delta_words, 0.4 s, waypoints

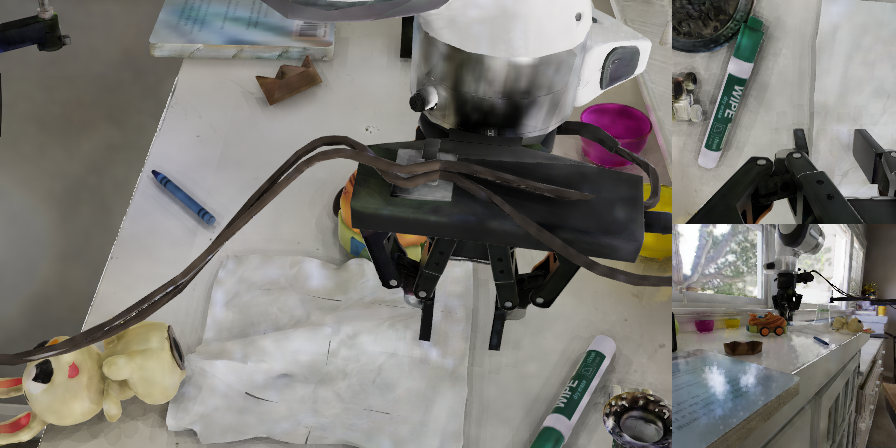R 80 447 459, -1 100 1, -98 -1 17, 40. Camera 487, 0 62 78, 100 0 0

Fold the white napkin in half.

R right 3 down 32 near 5 tipaway 0 close 1
